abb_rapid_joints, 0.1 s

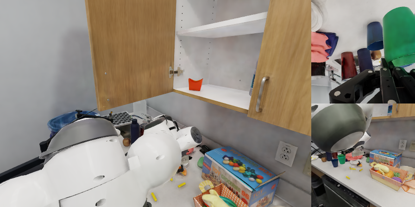R joints -51 55 74 -117 -1 137 -78, 532 312 185, -20 75 -63, -98 -12 17, 4. Camera 248 -382 700, 36 88 -30, 93 -37 0
MoveAbsJ [-50.8,55.0,74.2,-117.2,-1.3,137.3,-78.0], vmax, fine, tool0;
g_MoveTo 3.7;

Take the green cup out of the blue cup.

MoveAbsJ [-54.3,55.4,72.9,-119.7,-1.7,135.5,-81.4], vmax, fine, tool0;
g_MoveTo 0.2;
